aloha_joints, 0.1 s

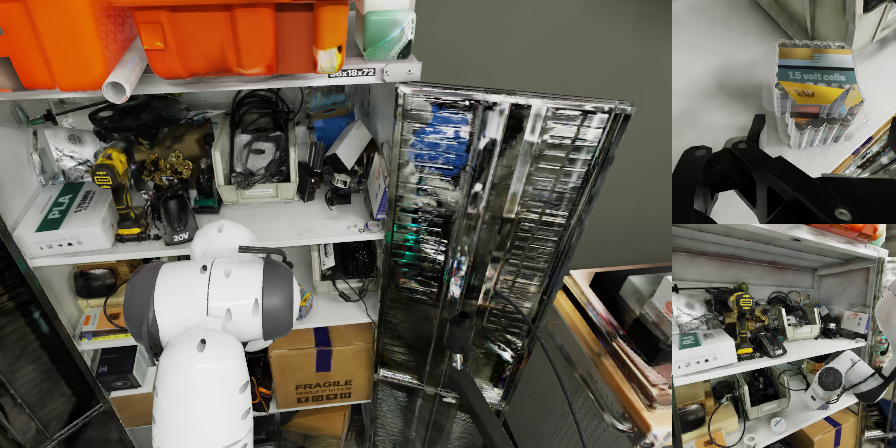R joints -3 31 7 -114 -108 145 -45, 693 -29 96, 63 -47 -62, -60 -80 0, 83. Camera -164 -149 1011, 79 -3 -61, -5 -100 0
[-0.055, 0.546, 0.115, -1.995, -1.888, 2.527, -0.790, 0.99]

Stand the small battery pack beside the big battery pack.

[-0.066, 0.622, 0.100, -1.898, -1.873, 2.543, -0.818, 1.00]
